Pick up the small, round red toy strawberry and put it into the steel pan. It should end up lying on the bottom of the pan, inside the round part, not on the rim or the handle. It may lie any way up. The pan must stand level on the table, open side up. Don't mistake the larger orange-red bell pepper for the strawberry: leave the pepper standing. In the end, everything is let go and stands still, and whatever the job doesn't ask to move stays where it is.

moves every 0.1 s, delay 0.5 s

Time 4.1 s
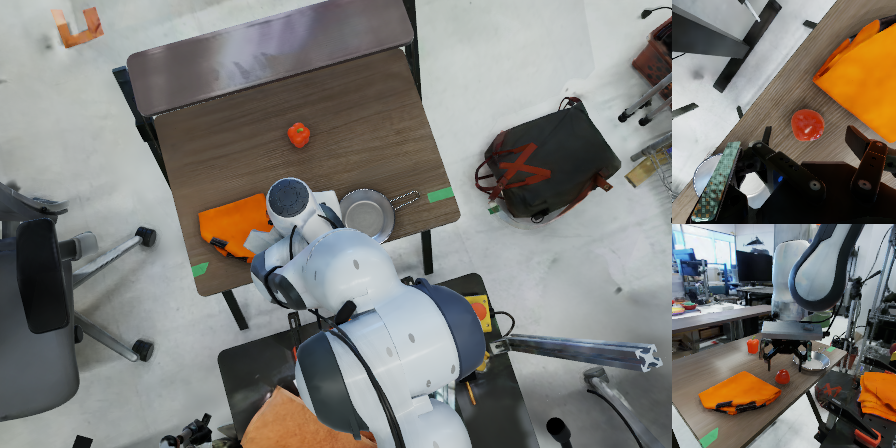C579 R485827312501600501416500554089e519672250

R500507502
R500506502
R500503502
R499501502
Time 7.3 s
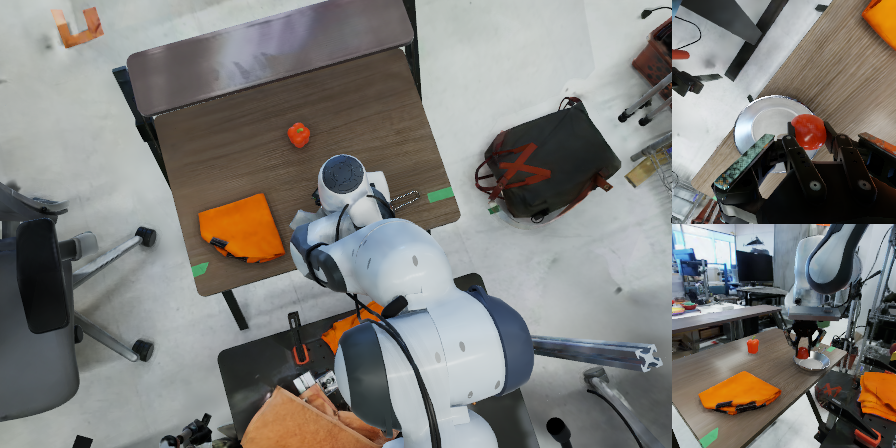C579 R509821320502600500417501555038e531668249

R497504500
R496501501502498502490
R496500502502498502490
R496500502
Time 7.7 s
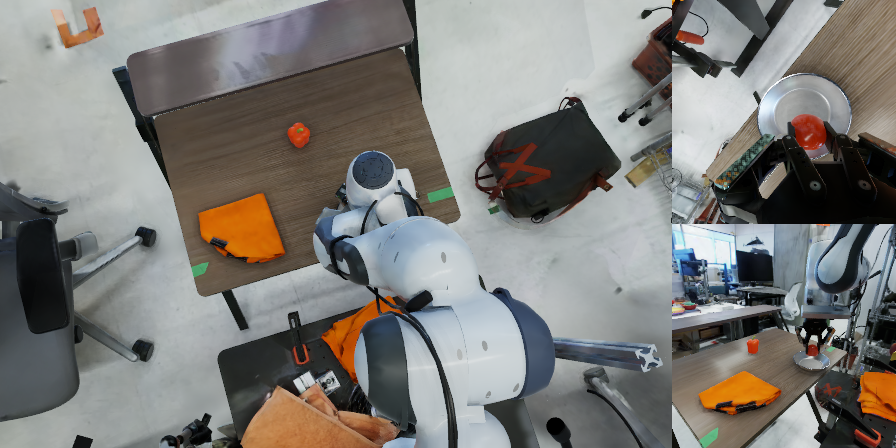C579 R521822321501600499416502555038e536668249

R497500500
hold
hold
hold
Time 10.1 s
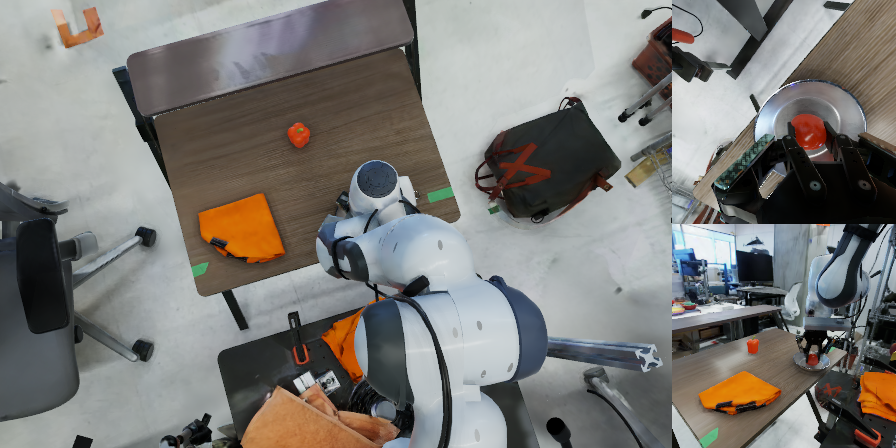C579 R521831319499600499416500553038e537673254

R501476500
R501464498
R501448495499500500525
R501436491498500500525
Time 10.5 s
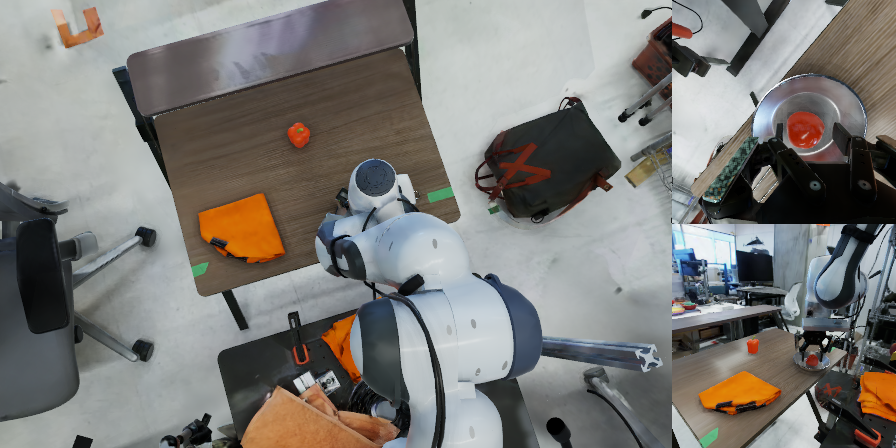C579 R522831321500600499415500553064e535674254

R500432487498500500521
R501432484497500501512
R502445481497500501500
R502458480497500501500
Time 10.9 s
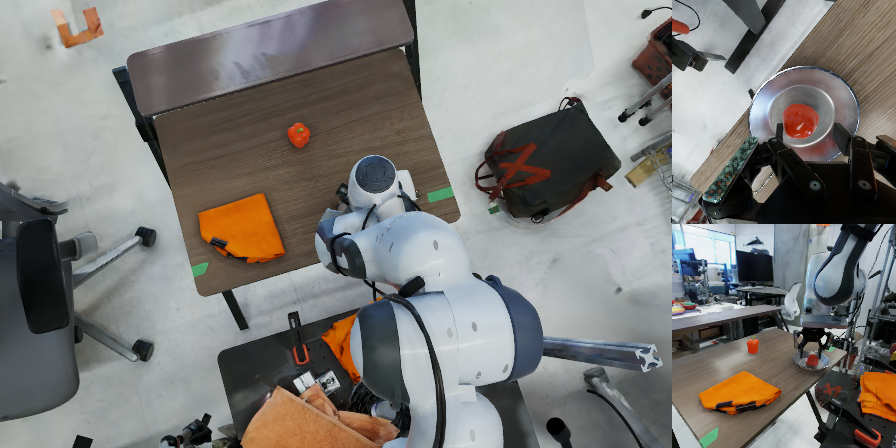C579 R522828324500600501416500554066e535672252

R503474481497499501500
R502486482497499501500
R502492483497499502500
R502494484497499502500
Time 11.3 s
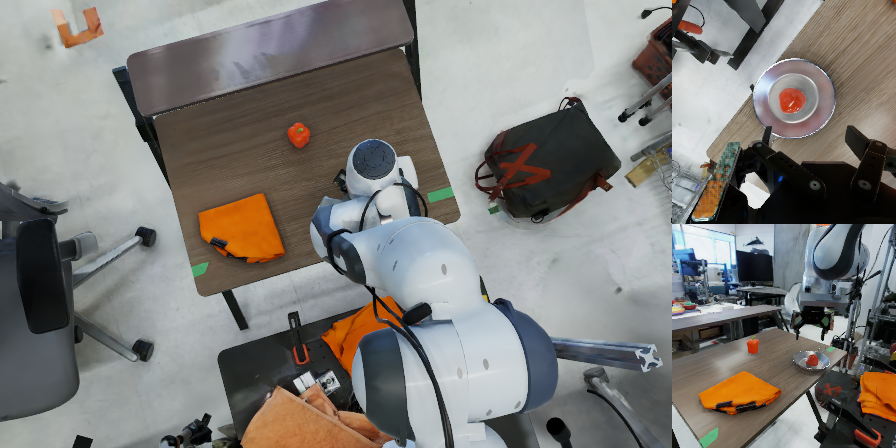C579 R521811326502600502416500554089e536663245

R502494486497499502500
R501493487497498502500
R501493489498498501500
R501493492
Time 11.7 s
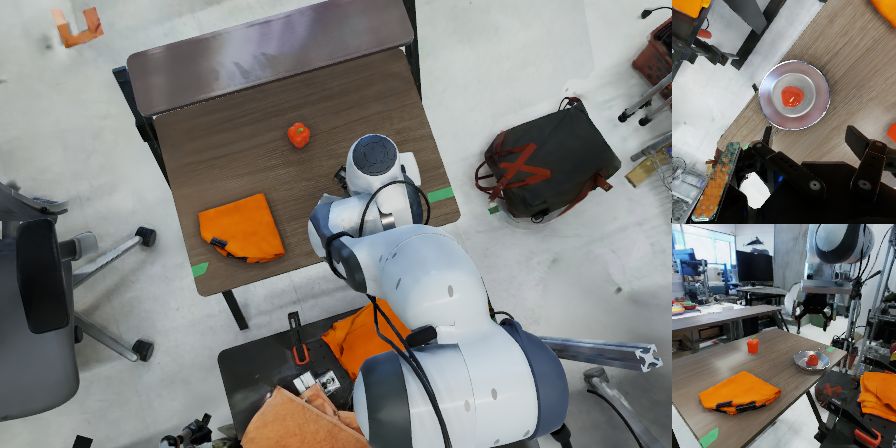C579 R521804325502600502416501555089e536659240

R501495495
R500498497
hold
R500502501
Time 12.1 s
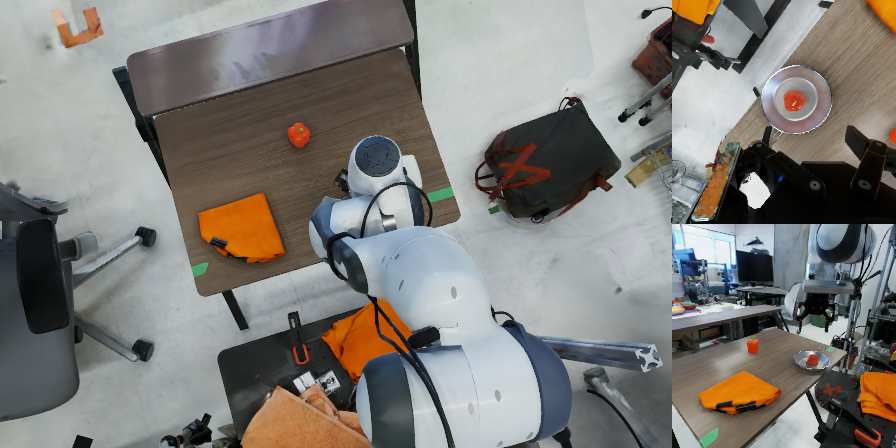C579 R522804323501600500416501555089e536658239

R500502502
R500502503
R500502503
R500502503
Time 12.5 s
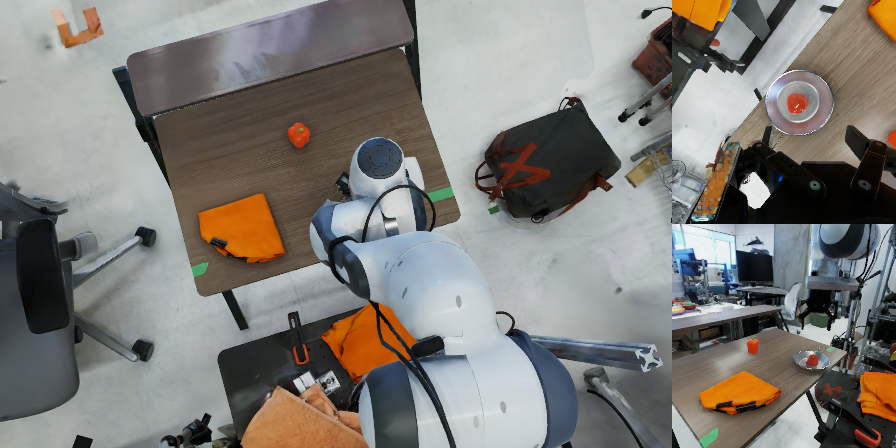C579 R522802321501600500416501554089e537657237

R500502503
R500502503
R500502503
R500502503
R500502503
R500502502
R500502502
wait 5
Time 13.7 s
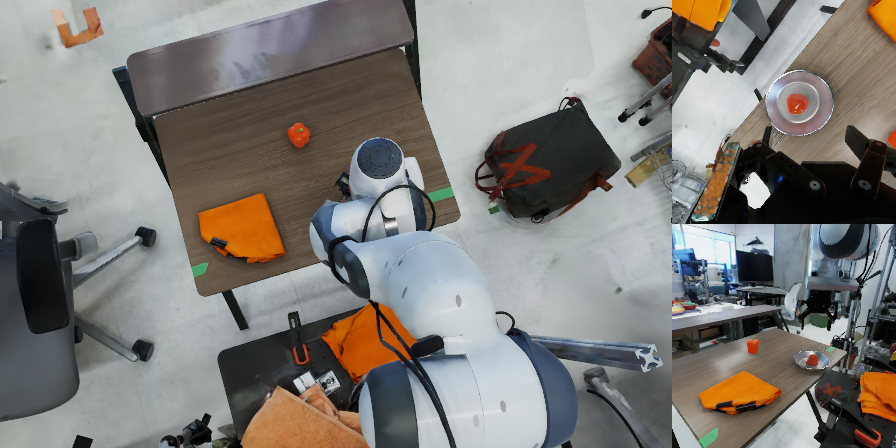C579 R522802321501600499416501554089e537657237

hold
hold
hold
hold
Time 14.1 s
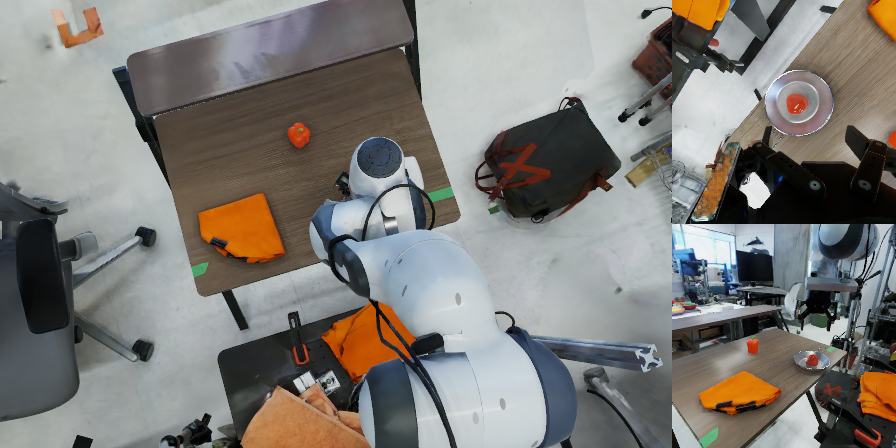C579 R522803321500600499416501554089e537657238

hold
hold
hold
hold
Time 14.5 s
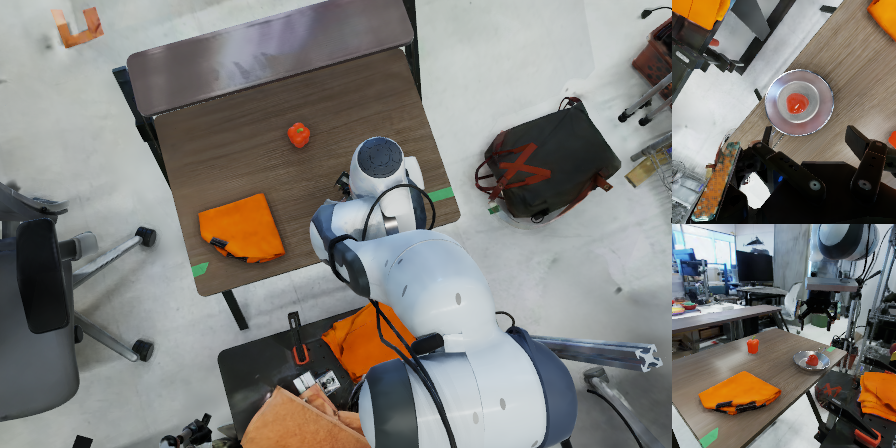C579 R522803321500600499416501554089e537657238

hold
hold
hold
hold
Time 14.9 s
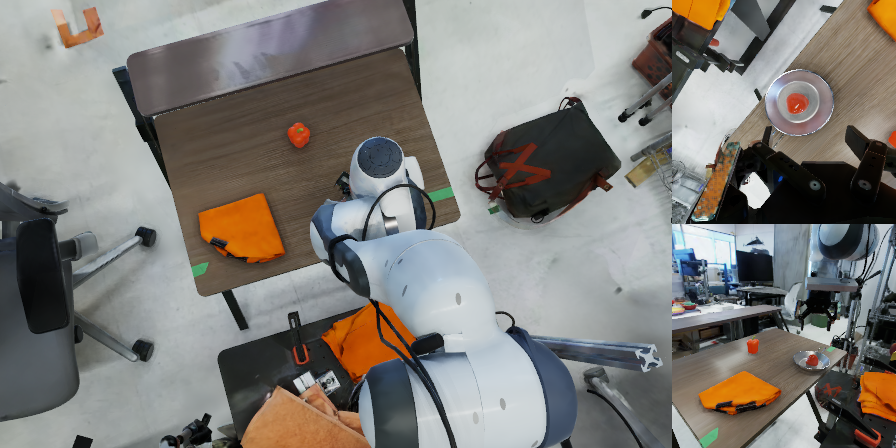C579 R522803321500600499416501554089e537657238

done
